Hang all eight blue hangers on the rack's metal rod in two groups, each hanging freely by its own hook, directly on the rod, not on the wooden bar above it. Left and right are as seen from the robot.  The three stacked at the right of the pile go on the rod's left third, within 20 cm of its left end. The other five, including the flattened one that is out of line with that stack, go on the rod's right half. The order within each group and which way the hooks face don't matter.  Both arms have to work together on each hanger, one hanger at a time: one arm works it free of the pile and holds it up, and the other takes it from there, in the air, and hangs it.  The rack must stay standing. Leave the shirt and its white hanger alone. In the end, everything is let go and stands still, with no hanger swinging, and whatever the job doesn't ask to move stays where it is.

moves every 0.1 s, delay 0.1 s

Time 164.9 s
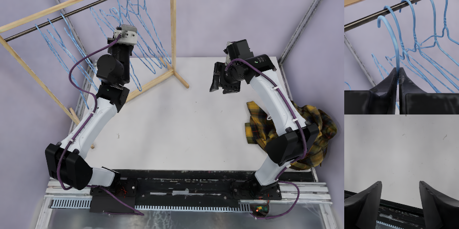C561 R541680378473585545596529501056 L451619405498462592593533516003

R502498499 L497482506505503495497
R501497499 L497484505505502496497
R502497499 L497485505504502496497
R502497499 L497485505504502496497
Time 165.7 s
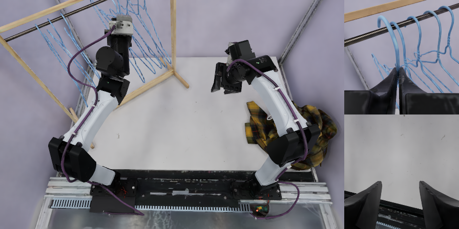C561 R542680378473585545596530501056 L450614408495458591595526517003

R500497499 L498494500
R500497500 L498494500
R500497500 L498494500
L498494499
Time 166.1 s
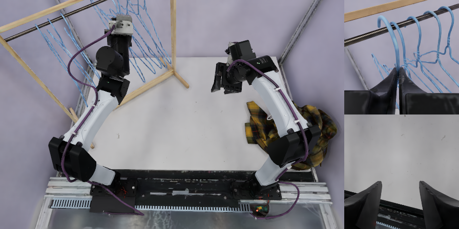C561 R542679378472585546595530502056 L450614409495458591595525517003

L498494499
L501495499
L502496499
L502498499
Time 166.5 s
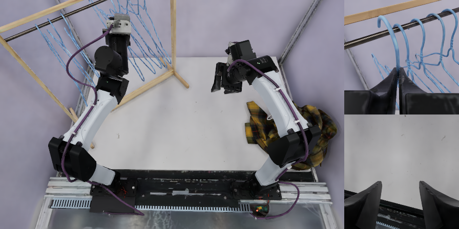C561 R542679378472584546595530503056 L449613409495457590595524517003

hold
hold
hold
hold
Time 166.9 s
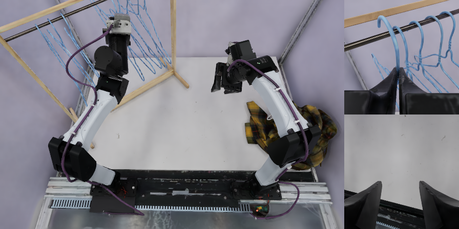C561 R542679378472584546595530503056 L450613408496456590596524516003

hold
L496502504
L493503508501500499497
L491503511
L492504513
L495504513
